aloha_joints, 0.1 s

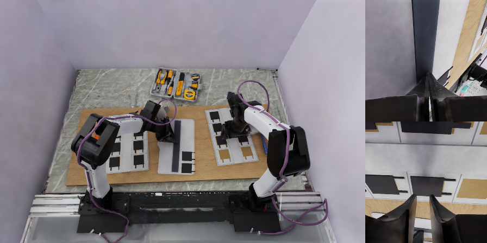R joints 13 95 62 -53 1 95, 288 -208 53, 7 1 -100, -99 -13 -7, 18. L joints -28 109 58 -9 36 -43, 280 17 33, 8 -71 -70, 4 -70 71, 0. Camera -164 10 964, 50 -2 -86, -1 -100 2
[-0.494, 1.901, 1.010, -0.159, 0.621, -0.744, 0.00, 0.218, 1.665, 1.074, -0.917, 0.010, 1.660, 0.21]

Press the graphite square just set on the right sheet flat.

[-0.492, 1.916, 1.013, -0.180, 0.607, -0.746, 0.00, 0.215, 1.678, 1.081, -0.919, 0.008, 1.658, 0.20]
